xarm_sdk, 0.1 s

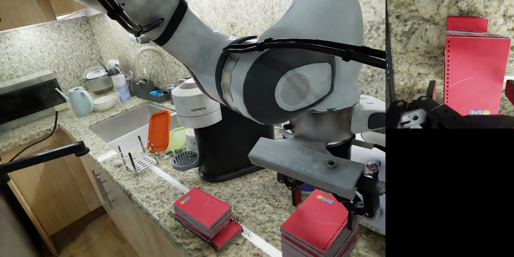R 626 -166 133, 1 -1 -100, -6 100 -1, 88. Camera 302 -333 498, 48 76 -43, 77 -60 -20
arm.set_servo_cartesian([626.4, -166.4, 133.4, -179.4, 0.5, -176.3])
arm.set_gripper_position(844)

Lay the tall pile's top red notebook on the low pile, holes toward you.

arm.set_servo_cartesian([626.9, -161.5, 134.5, -180.1, -0.3, -179.4])
arm.set_gripper_position(850)
